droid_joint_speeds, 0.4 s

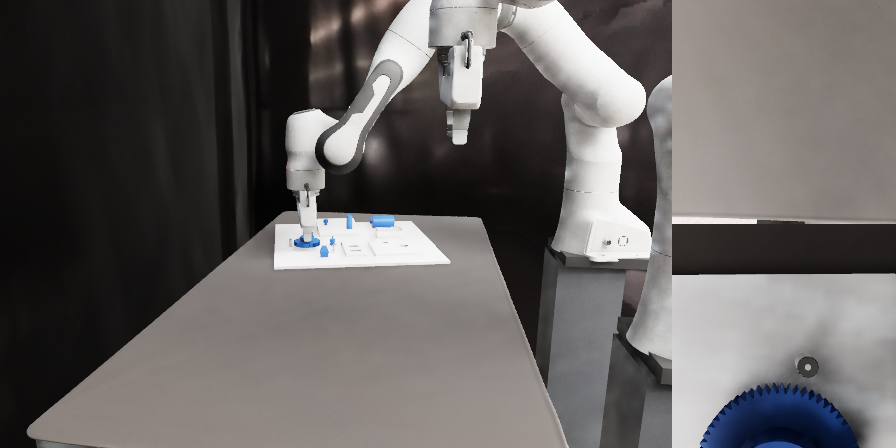R joints 5 42 -1 -105 1 147 34, 638 -209 40, -1 0 -100, 24 -97 0, 33. L joints 1 -38 0 -159 -1 121 45, 331 255 315, 1 -2 -100, 3 -100 2, 78. Camera 381 1052 374, 14 -96 -23, -99 -15 0

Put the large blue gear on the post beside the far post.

[0.00, 0.03, 0.00, 0.01, 0.00, 0.02, 0.00, 0.64, 0.00, 0.00, 0.00, 0.00, 0.00, 0.00, 0.00, 0.00]
